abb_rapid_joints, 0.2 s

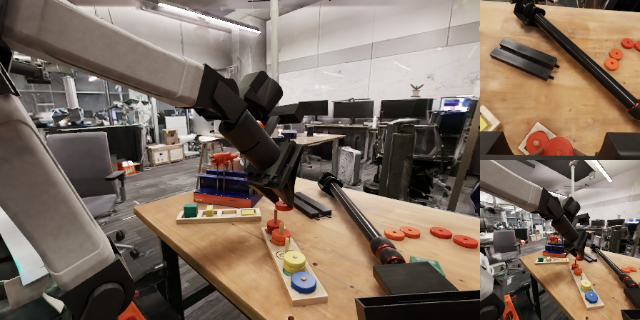R joints -3 72 53 -25 1 -6, 334 -26 96, 72 -5 -69, 1 -100 9, 32. Camera -11 -314 276, 63 75 -21, 76 -64 -3
MoveAbsJ [-3.2,72.0,52.7,-24.6,0.6,-6.4], vmax, fine, tool0;
g_MoveTo 32.3;

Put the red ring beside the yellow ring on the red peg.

MoveAbsJ [0.3,70.0,53.6,-26.9,0.5,-7.9], vmax, fine, tool0;
g_MoveTo 0.0;
